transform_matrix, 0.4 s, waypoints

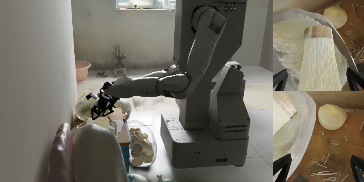R 630 8 107, 64 41 -65, 35 -91 -22, 89. L 652 170 175, 40 -22 -89, -39 -92 5, 89. Camera 552 1806 921, -8 -94 -34, -100 9 0
right matrix: 0.682 0.352 0.640 0.630 0.088 -0.909 0.407 0.008 0.726 -0.221 -0.651 0.107; gripper: 0.089
left matrix: 0.827 -0.395 0.401 0.652 -0.330 -0.917 -0.223 0.170 0.456 0.052 -0.889 0.175; gripper: 0.089

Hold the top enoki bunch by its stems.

right matrix: 0.677 0.372 0.635 0.672 0.095 -0.900 0.426 0.014 0.730 -0.228 -0.645 0.105
left matrix: 0.831 -0.386 0.400 0.651 -0.319 -0.920 -0.226 0.168 0.455 0.060 -0.888 0.175
